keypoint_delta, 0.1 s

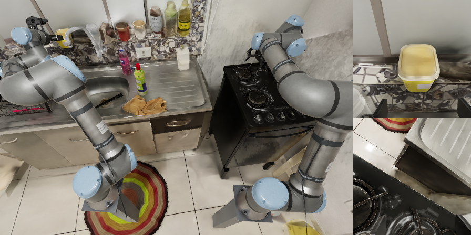R 444 761 876, -35 93 7, -61 -29 74, 88. L -730 699 1031, -12 59 80, 99 0 15, 88. Camera 1159, 1 83 56, 100 -1 0

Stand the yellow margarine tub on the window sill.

done
